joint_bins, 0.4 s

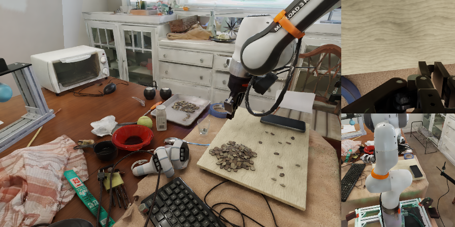R joints 2 14 -16 -131 8 150 -12, 534 -140 106, 8 -2 -100, 15 99 0, 13. Camera 382 535 501, 46 -73 -51, -85 -53 0

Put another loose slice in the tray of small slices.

125 153 132 166 134 121 125 0
